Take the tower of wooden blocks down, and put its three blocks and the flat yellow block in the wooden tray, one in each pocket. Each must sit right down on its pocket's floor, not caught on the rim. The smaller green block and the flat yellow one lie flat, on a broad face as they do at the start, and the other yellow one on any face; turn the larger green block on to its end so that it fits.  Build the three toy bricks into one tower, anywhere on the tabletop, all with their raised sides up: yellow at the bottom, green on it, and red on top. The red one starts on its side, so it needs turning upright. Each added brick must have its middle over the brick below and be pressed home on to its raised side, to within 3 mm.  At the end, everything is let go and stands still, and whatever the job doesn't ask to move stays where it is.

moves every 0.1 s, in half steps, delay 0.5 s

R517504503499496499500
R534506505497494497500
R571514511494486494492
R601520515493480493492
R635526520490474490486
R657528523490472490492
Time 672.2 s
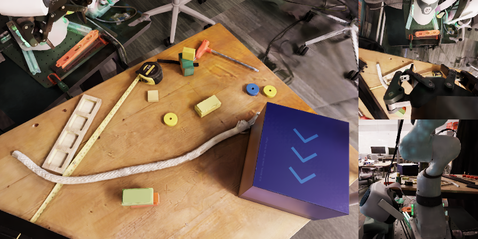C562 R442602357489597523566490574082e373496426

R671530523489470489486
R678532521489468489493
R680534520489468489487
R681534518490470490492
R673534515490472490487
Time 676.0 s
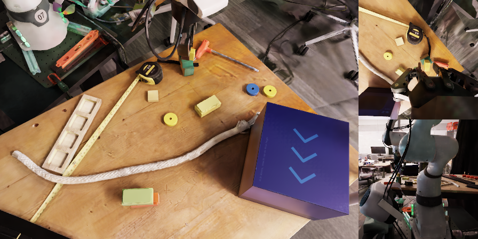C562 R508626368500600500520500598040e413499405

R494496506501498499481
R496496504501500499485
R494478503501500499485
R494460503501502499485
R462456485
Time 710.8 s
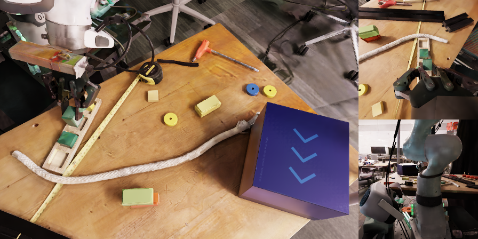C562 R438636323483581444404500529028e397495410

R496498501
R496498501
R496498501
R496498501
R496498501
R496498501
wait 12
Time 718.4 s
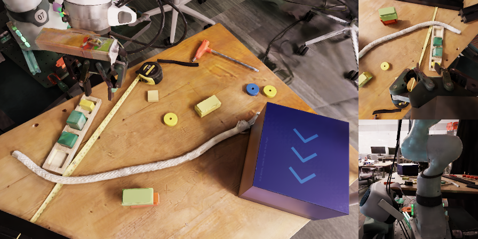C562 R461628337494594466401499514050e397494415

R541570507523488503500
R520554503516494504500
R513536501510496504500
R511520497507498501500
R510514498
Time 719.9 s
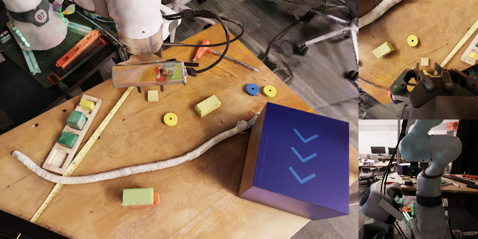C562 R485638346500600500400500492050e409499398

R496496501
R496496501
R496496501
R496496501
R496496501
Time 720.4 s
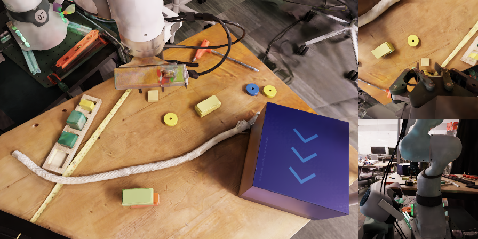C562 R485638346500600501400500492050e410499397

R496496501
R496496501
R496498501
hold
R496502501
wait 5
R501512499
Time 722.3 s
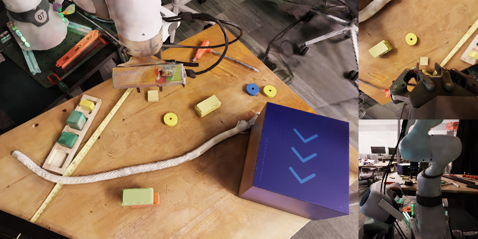C562 R484640347500600501400500492050e410499397

R511514489
R511514489
R511514489
R510512493
R508510494
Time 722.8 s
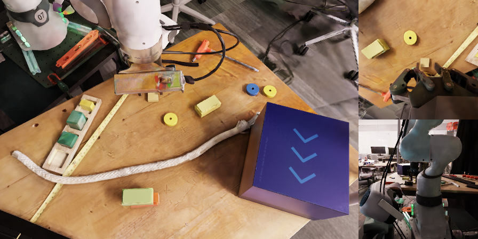C562 R484644347500600502400500493050e412501394

R507506496
R507502496
R504498499
hold
hold
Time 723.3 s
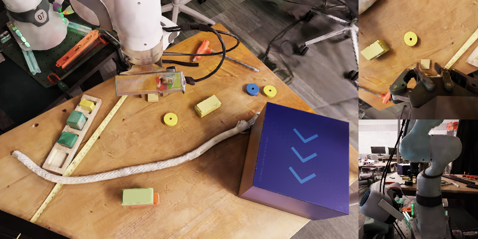C562 R484646346500600500400500492050e412501393

hold
hold
hold
hold
hold
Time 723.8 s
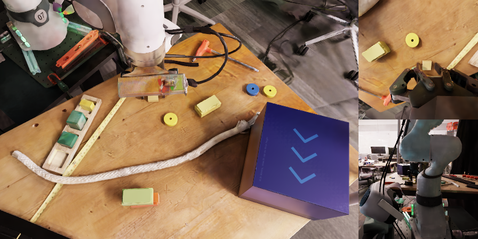C562 R486646346500600500400500492050e413502392

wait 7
R497498500499498501460
R497498500499498501460
R497498500500498500460
R497498500500500500462
R497498500500500500471
R499498501500500500474
R499482501500500500474
R500466500500500500474
R481446482500504500490
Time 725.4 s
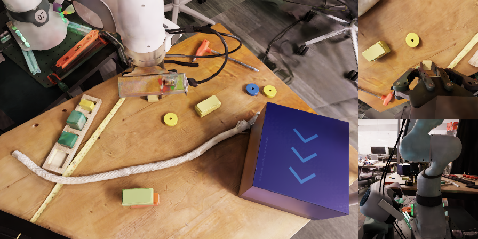C562 R485646346500600500400500492027e413502393

R460432464500508500490
R424442434501516499490
R395460410503520497490
R373480398504522496490
R366494394504524496490
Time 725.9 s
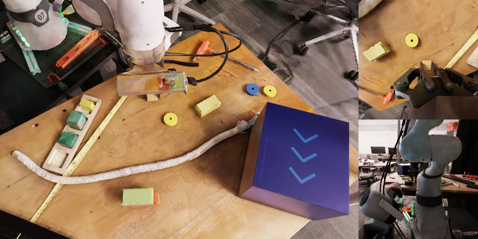C562 R484643345499600499400499492027e411500394

R368498395504524496490
R373498398504524496490
R377498399503524494490
R380496396503524494490
R396498403501520496490
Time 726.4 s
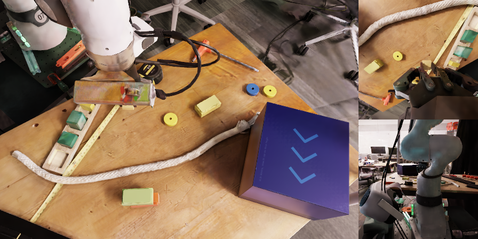C562 R466634329498600499400498506027e404498398

R413502409503518497490
R441520428504512496490
R463536444504508496490
R486548461504504496490
R501552470
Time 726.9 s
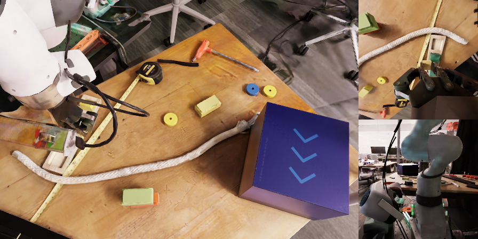C562 R439633310498600499403499523027e399498394

R511548474
R513542476
R513532476
R513524476500498494490
R513518476500498494490
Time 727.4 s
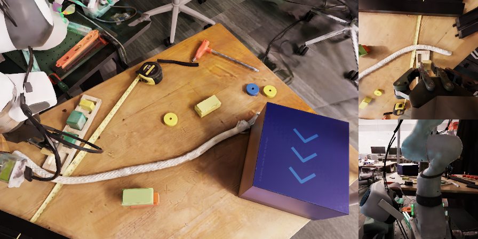C562 R429636303498600500405498530027e397499391

R511516477499498493490
R513516479499498493490
R511516480
R507516482
R506512486
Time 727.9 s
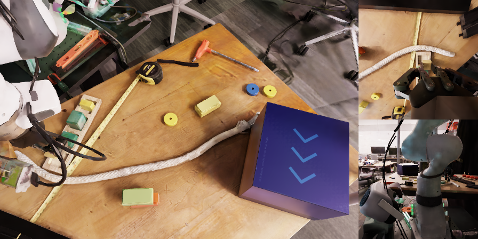C562 R429639303498600501405497530027e399500387

R503508491
R503502497
R503498500
R503494503
R500494503
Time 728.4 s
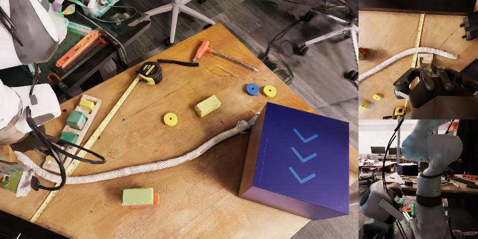C562 R430641300500600500404500529027e399501386

R499496504
R499496504
R499496504
R499496504
R499496504
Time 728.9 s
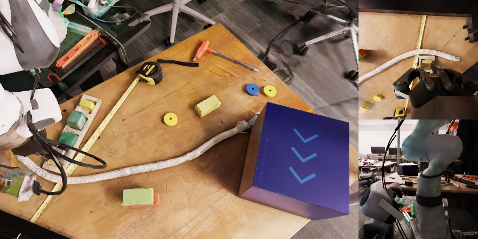C562 R431642299501600500404501529027e400502384

R499496504
R499496504
R499496504
R497498506
R497500506
R497500506
R499500504
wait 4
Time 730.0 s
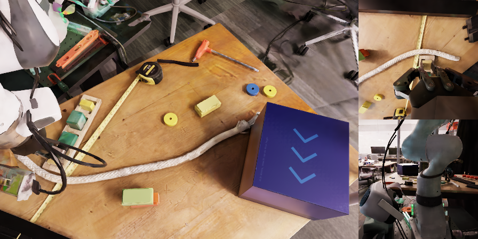C562 R431641299501600500404501529027e399501384

R500504500
R501506499
R501508499
R501510499
R500512497
R501514496
R503514494
R503514494
R503512494
R503512491
R503512491
R503512491
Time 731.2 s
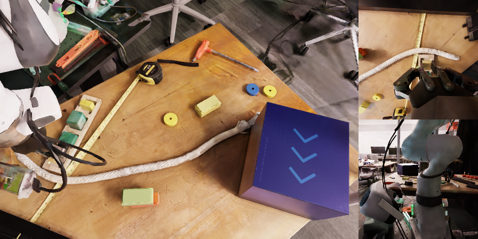C562 R431642301501600501404500529027e399501384

R503512491
R503510491
R503508491
R504504493
R503502494
R501502496
R501502496
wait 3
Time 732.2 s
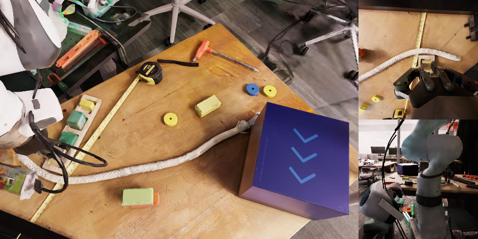C562 R431643300501600500404501529027e400502384

hold
hold
R500500503501500501514
R500500503501500501514
R500500503501500501514
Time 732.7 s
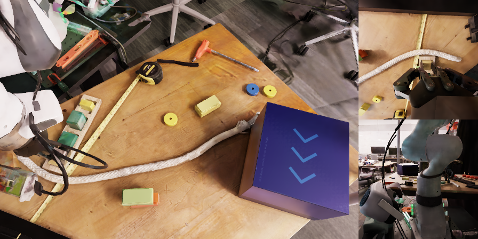C562 R431643299501600500404501529027e400502383

R500500503501498501508
R500480503
R500462503
R507440499500514503500
R517420494499528501500
R530424490499550501510
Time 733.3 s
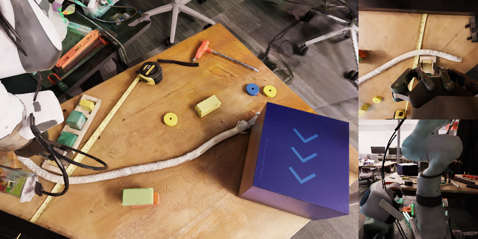C562 R431643299501600500404501529041e400502383

R537436488499564501510
R542454488501574501514
R542468485501578501506
R545476483501580501511
R546482478501582501506
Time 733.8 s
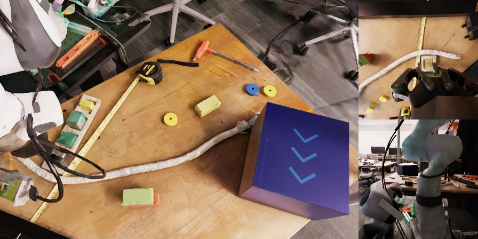C562 R434637297501600500409500541043e400502384

R549484476501584501512
R549486473501584499508
R549484473501584499513
R549484473501584499506
R549484473503584500510
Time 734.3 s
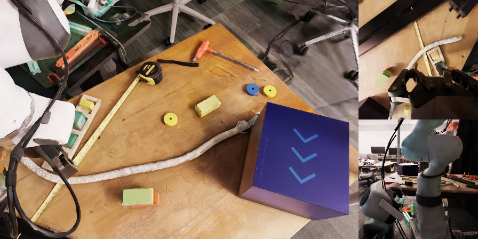C562 R444632294500600500444500583063e402502385

R551482474503582500500
R551482474503582500505
R551482471503584500500
R551484471503584500500
R551484471501584501500
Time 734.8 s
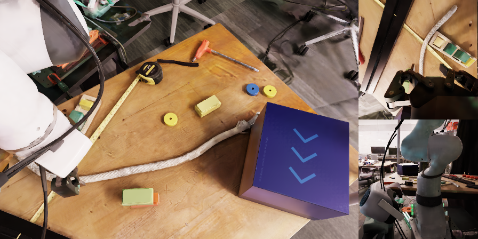C562 R453631290500600499494501600079e407504382

R551484471501584501500
R549484473500584500500
R549482473501582499500
R549482473503582500500
R548482471503584500500
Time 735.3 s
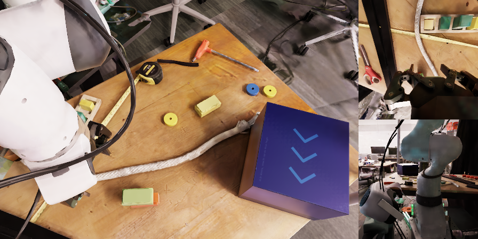C562 R462629286500600500542500591082e412507379

R549482470501584501500
R548484471501580501500
R546486473501576501500
R541500476503566500500
R532512479503556500500
